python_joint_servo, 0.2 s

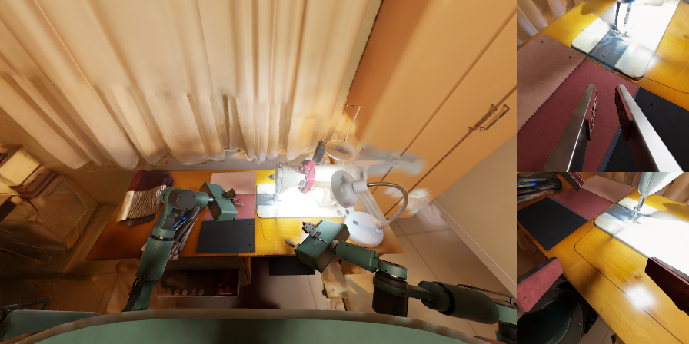R joints 123 -62 14 122 1 -61 -135, 424 -133 83, 56 53 -64, 68 -73 -1, 86. L joints -99 -116 115 -106 -3 83 36, 558 83 65, 38 -60 -70, -84 -54 1, 17. Base. Camera 161 -2 670, 69 1 -73, 1 -100 0
right.servo_j([2.141, -1.081, 0.249, 2.137, 0.012, -1.065, -2.358])
right.gripper.move(0.086)
left.servo_j([-1.727, -2.031, 2.006, -1.855, -0.052, 1.442, 0.623])
left.gripper.move(0.017)
base.move(0.000, 0.000, 0.000)

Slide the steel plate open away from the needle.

left.servo_j([-1.818, -2.053, 2.034, -1.646, -0.076, 1.332, 0.602])
left.gripper.move(0.005)
